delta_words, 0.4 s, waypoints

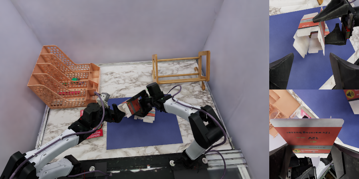R -27 815 431, -70 66 26, 37 65 -66, 81. L -107 780 379, 59 41 70, 79 -47 -39, 79. Camera 934, -1 83 56, 100 2 0

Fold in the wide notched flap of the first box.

R left 7 up 22 away 9 tipaway 6 cw 1 tipleft 7 close 12 L right 2 up 17 away 6 ccw 3 tipright 5 open 1
